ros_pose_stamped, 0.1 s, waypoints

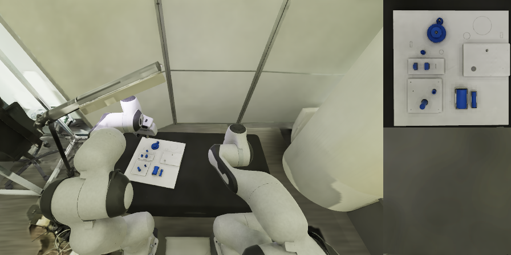R 332 -240 307, 1 0 -100, 2 -100 0, 78. L 495 253 343, -1 -1 -100, -21 -98 1, 44. Camera -121 -32 1116, 66 -2 -75, -3 -100 0
right_pose: {position: {x: 0.3318, y: -0.2397, z: 0.3066}, orientation: {x: 1.000, y: 0.009, z: 0.006, w: 0.000}}
right_gripper: {position: 0.0779}
left_pose: {position: {x: 0.4955, y: 0.2527, z: 0.3428}, orientation: {x: 0.994, y: -0.108, z: -0.007, w: 0.005}}
left_gripper: {position: 0.0438}

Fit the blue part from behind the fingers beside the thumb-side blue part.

right_gripper: {position: 0.0780}
left_pose: {position: {x: 0.4925, y: 0.2549, z: 0.3445}, orientation: {x: 0.994, y: -0.108, z: 0.001, w: 0.002}}
left_gripper: {position: 0.0440}
